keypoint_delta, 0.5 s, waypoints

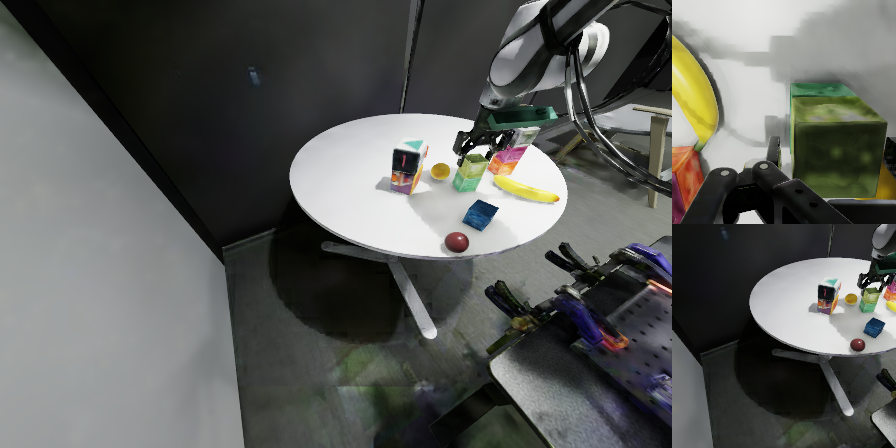R 390 367 584, 0 100 1, -100 0 -2, 76. Camera 455, -6 71 70, 100 8 0

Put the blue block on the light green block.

R498461480513500498490502489
